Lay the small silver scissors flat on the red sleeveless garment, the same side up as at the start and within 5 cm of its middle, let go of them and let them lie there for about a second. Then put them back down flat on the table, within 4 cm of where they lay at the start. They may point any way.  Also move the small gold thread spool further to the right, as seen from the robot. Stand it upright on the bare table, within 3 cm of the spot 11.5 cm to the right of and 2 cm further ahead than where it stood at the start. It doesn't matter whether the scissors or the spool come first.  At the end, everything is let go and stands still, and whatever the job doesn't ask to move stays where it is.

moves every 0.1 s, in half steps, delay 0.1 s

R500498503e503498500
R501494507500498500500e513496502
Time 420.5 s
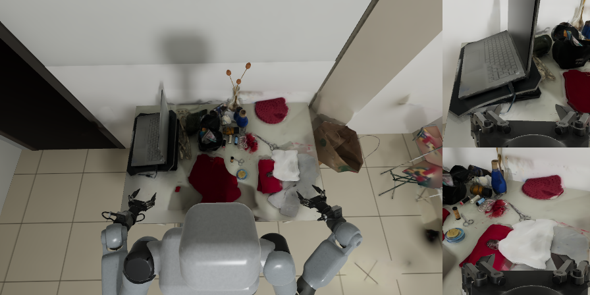C568 R598805317471559575593500536090e564784194 L399805313518558579598499478089e402760169

R503488514501494499500e527490502
R503484523501492496500e541482502
R502478528501490496500e555476502
R498472535501488496500e568468507
R498470541500486494500e579460512
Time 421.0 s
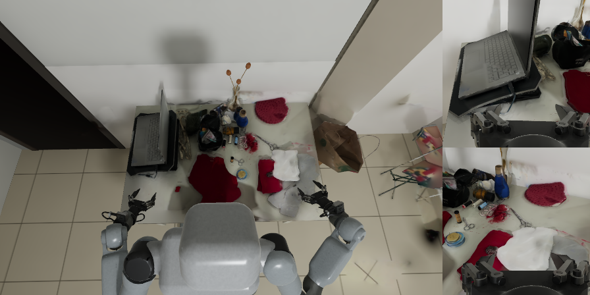C568 R599800323467558575590497542090e574779195 L399805313518558579598499478089e402760169

R492470547497482494500e589452520
R488468551497482494500e596442527
R484468555496480493500e599432533
R477472556494478494500e601422541
R469474560492478494500e601412552
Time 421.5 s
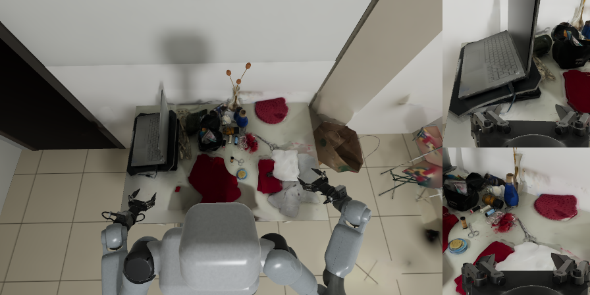C568 R595791336458559568583494556090e596764202 L399805313518558579598499478089e402760169

R461480560489480494500e598404564
R452486560487478493500e589398575
R447496557485478493500e582392587
R443502559482480493500e572386600
R437510556479480490500e559382613
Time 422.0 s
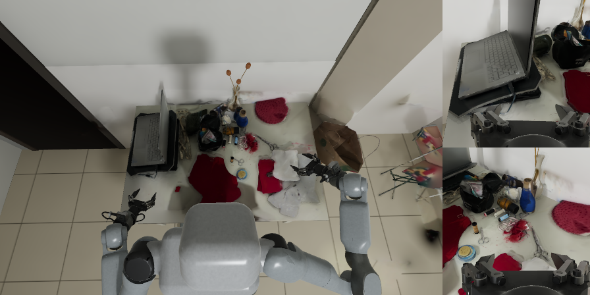C568 R583787352449567554572499569090e616740221 L399805313518558579598499478089e402760169

R433518551478482488500e544382622
R430528549478482488500e526384628
R427538543476484487500e509386636
R429546539476486484500e492392641
R425552534476486481500e474400645
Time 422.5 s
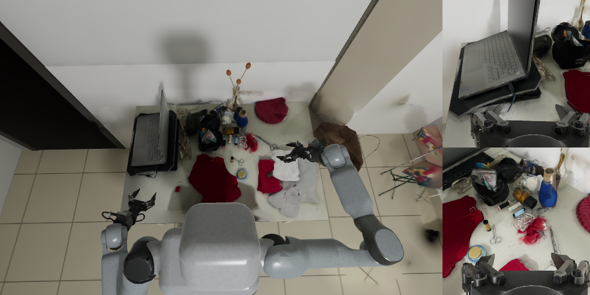C568 R565793364449579534564508577090e621714251 L399805313518558579598499478089e402760169

R427558529476488478500e457406645
R428558526479490478500e440416645
R430566517479490478500e426428639
R433568515481490477500e413440635
R433568512483490474500e402450626
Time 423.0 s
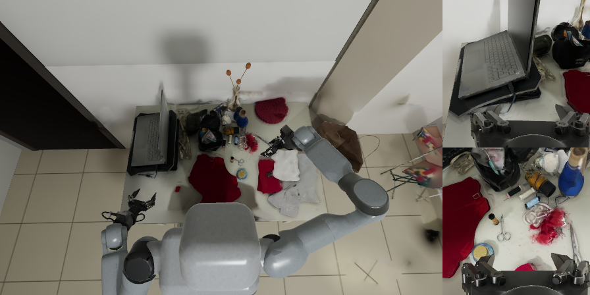C568 R548807371462591516560512579090e607695284 L399805313518558579598499478089e402760169

R436568506485490473500e394460617
R438564502488490476500e390470605
R442562501489492477500e386478592
R445560501492492477500e386488580
R448556498495492477500e389494569
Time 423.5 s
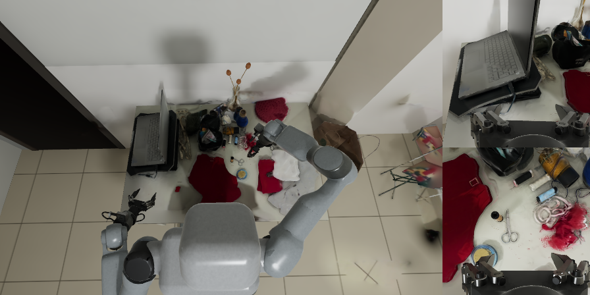C568 R533821372479598505558508581090e582687308 L399805313518558579598499478089e402760169

R451550495495492480500e393498556
R455544494496492482500e399502548
R460540497497492483500e409506538
R463536494499492484500e419508529
R469530494499494487500e432508522
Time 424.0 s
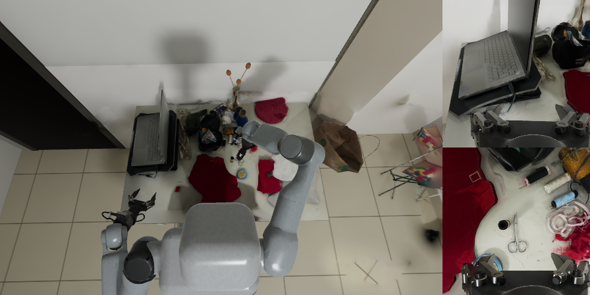C568 R521831371494600501554502584090e560687319 L399805313518558579598499478089e402760169

R475522494499496490500e445506515
R483516497500496492500e460504511
R492510500e477504505
R497506500e490502501
hold
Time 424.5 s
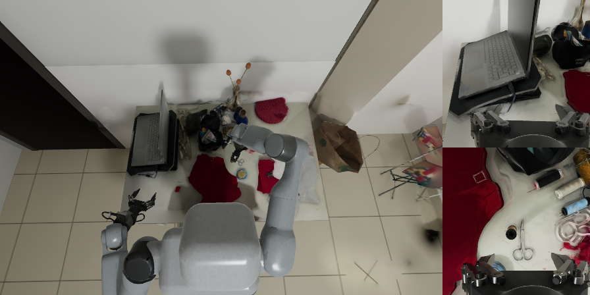C568 R517835371499600501552500585090e551688322 L399805313518558579598499478089e402760169

hold
hold
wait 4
R477502500503500506460
R455504499507500510460
R455518494504500510462
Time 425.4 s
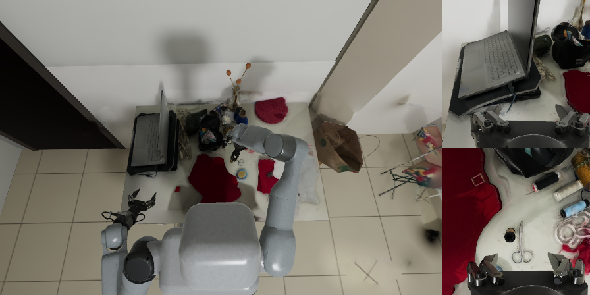C568 R514835372496600504553499585061e550689323 L399805313518558579598499478089e402760169

R469530491501500507481e480512508
R480532494501500504492e479514507
R490524498
R490518498501500501500
R494516500
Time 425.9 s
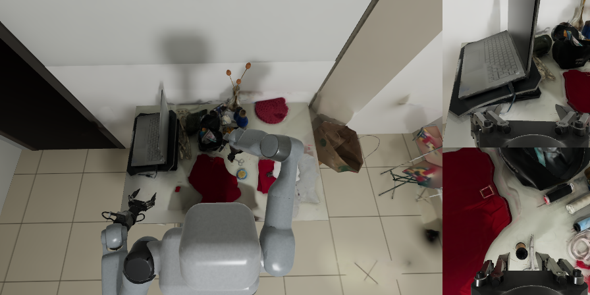C568 R509842371492600505553499585043e547692324 L399805313518558579598499478089e402760169

R496514499
R497512500
R497510500
R497510500
R497510500
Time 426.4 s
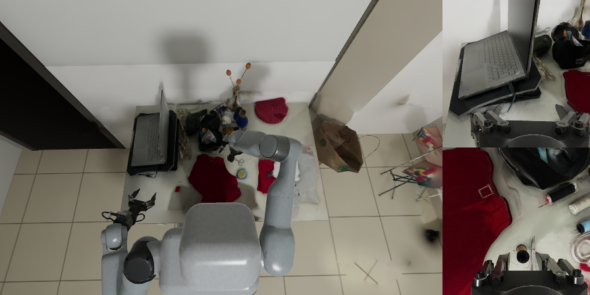C568 R508845370492600505553500585043e547694325 L399805313518558579598499478089e402760169

R499510501
R499506501
R497502500
R497498500
R500498500
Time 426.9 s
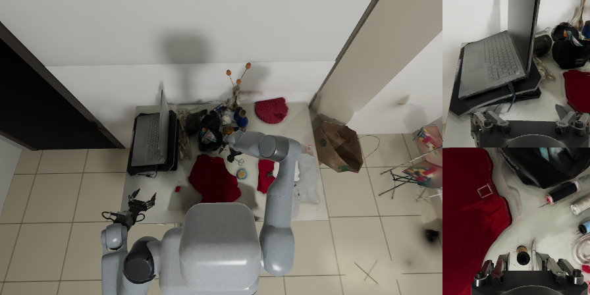C568 R508846370492600505553500585043e547695325 L399805313518558579598499478089e402760169

R500498500500500500494
R499500501500500500494
R499500501500500500488
R499500499500500500488
R499500499500500500488
R500500500500500500488
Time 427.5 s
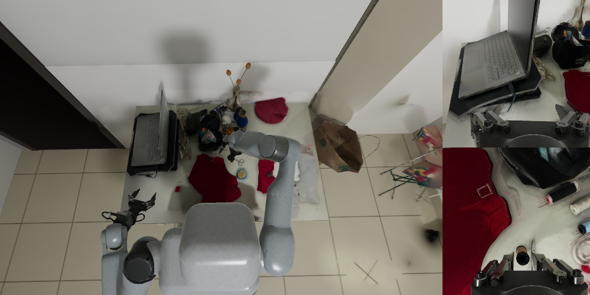C568 R508846371492600505553500585027e547695325 L399805313518558579598499478089e402760169

R499500499500500500488
R499500499500500500488
R500500500500500500490
R500500500500500500494
R500500500500500500494
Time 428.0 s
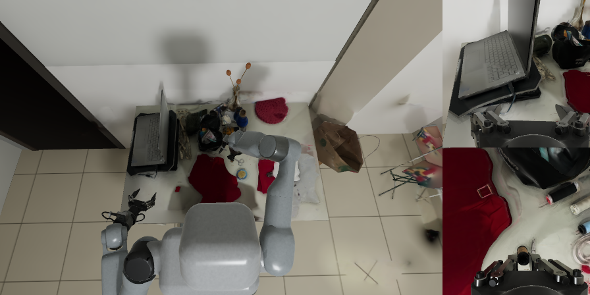C568 R508846371492600506553499585019e547695325 L399805313518558579598499478089e402760169

R506484500500500500494
R511470503500500500504
R538464510
R562466515
R556478512
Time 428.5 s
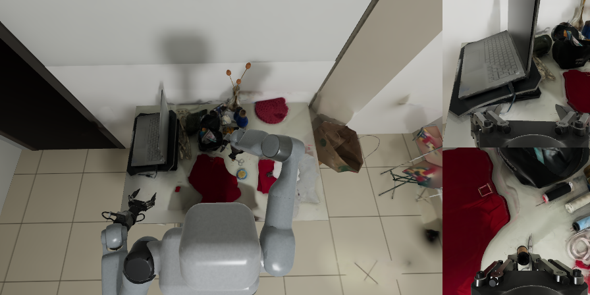C568 R514840371492600505552500585019e550691323 L399805313518558579598499478089e402760169

R556488512
R565496512
R575498514
R568506515
R555510514e510504499
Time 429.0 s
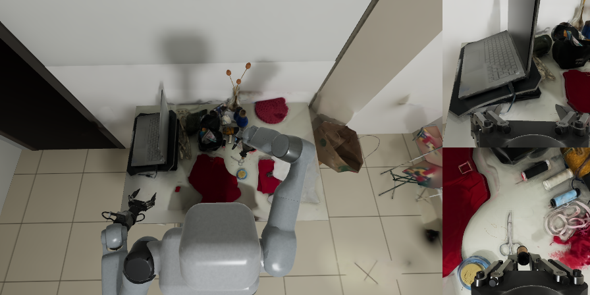C568 R527839374492600505552500585019e556689321 L399805313518558579598499478089e402760169

R548514509e504506501
R541514505
R531512503
R524514502
R516516502
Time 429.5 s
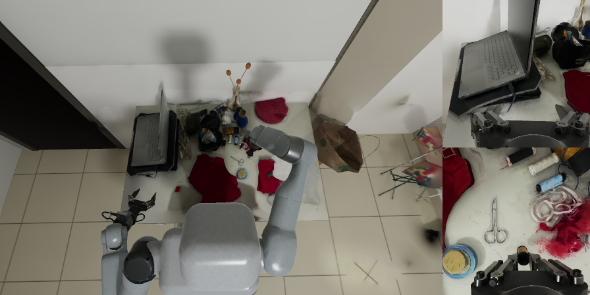C568 R536842376492600506553499585019e558691321 L399805313518558579598499478089e402760169

R511516500
R511514500
R510512499
R510512499
R510512502
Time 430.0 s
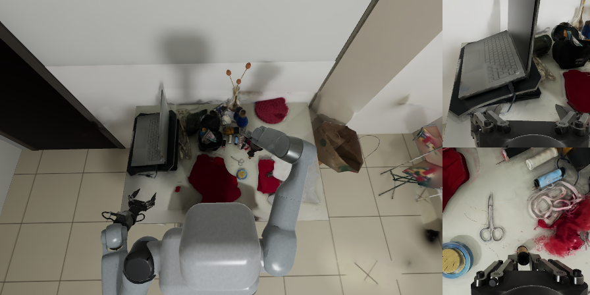C568 R537845376492600506553500585019e559693322 L399805313518558579598499478089e402760169

R510510502
R507506499
R507504499
R506502500
R506502500
R504502499
R504502499
R504500499
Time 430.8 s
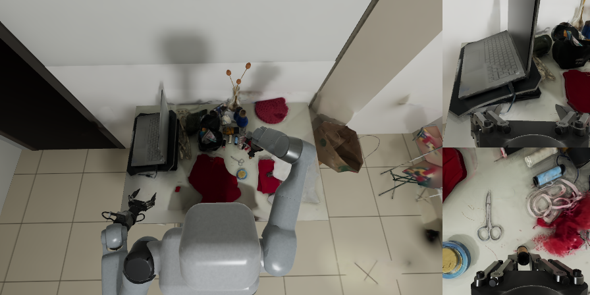C568 R538846376492600506553499585019e559694322 L399805313518558579598499478089e402760169

R503500500499500501528
R500500500499500501528
R501482501500500500521
R500464500500500500506
R486442500
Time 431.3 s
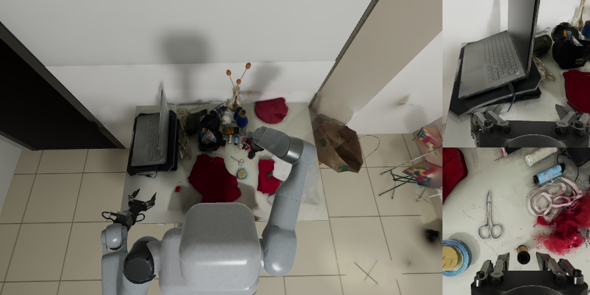C568 R538843376492600505553500585045e558692322 L399805313518558579598499478089e402760169

R472428497
R449446491500500497500
R435468491499498496500
R435486485496496496500
R456490492e456490506
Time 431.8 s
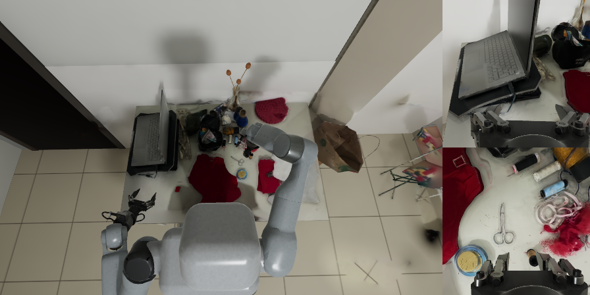C568 R529834373495600503553500585045e555684320 L399805313518558579598499478089e402760169

R465492495497498497500e460492505
R472494494
R470496495499500499500
R475496497
R477498497499500499500
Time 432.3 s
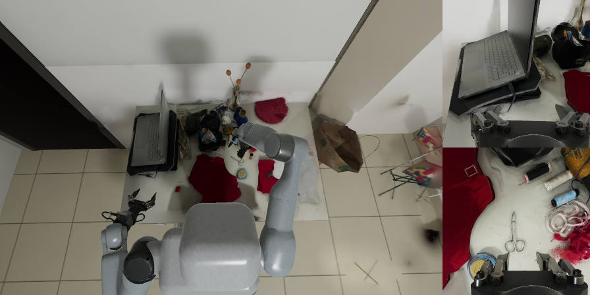C568 R522832372497600502553500585045e548683321 L399805313518558579598499478089e402760169

R480498497
R482498498
R484498498
R483498497499500499500
R483498497e482498501
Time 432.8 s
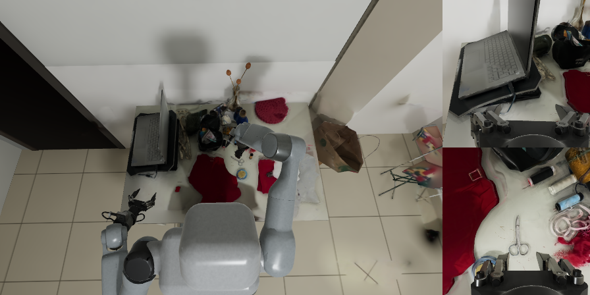C568 R520832371499600501554500584045e546683321 L399805313518558579598499478089e402760169

R486498500
R494498500
hold
hold
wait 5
R497530503500500500473
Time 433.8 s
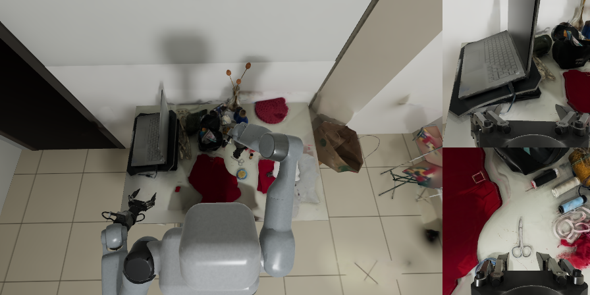C568 R518832371499600501553500585045e544684322 L399805313518558579598499478089e402760169

R493560504500500500473
R494560497499500499481
R497554494499498499495
R499548501
R500548497
